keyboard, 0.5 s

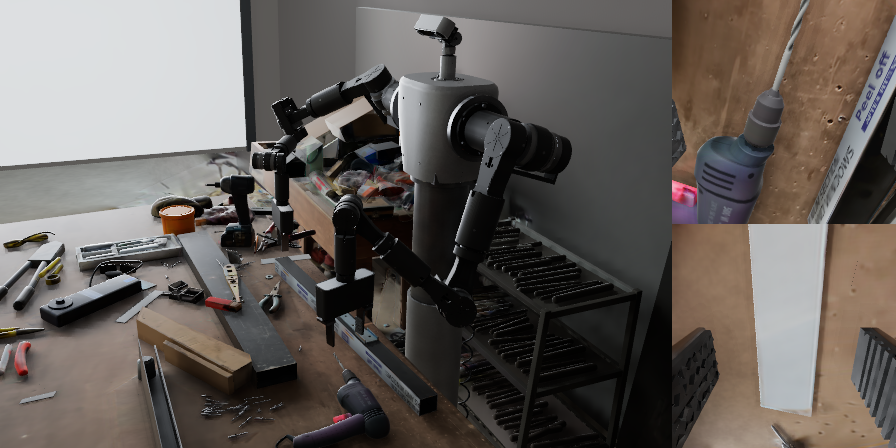R -177 836 2093, -1 100 -1, 29 -1 -96, 56. L 22 770 1369, 0 100 0, 78 -1 63, 80. Camera 893, 0 34 94, 100 0 0

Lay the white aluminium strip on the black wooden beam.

R> d2 f21 w1 L> x1
